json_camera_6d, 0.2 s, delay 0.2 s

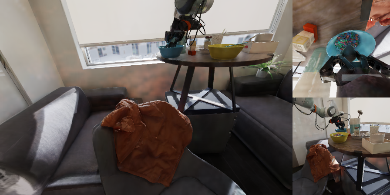R 166 -346 790, -16 60 79, -89 26 -38, 52. Camera 148, -6 -88 -47
{"arm": {"position": [0.166, -0.346, 0.790], "rotation": [0.430, 0.759, -0.489, -0.889, 0.260, -0.377], "gripper": 0.052}}

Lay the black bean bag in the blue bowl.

{"arm": {"position": [0.167, -0.330, 0.795], "rotation": [0.430, 0.761, -0.486, -0.888, 0.261, -0.377], "gripper": 0.013}}
